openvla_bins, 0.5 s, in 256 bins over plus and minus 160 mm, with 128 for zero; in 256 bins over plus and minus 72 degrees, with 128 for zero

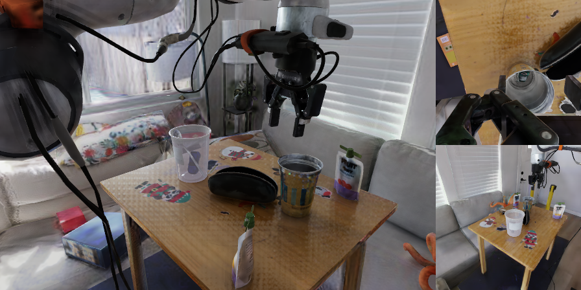R 135 -33 591, -7 94 33, -50 -32 81, 69. Camera 411, -2 -93 -38

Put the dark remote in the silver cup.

128 128 128 128 128 128 200
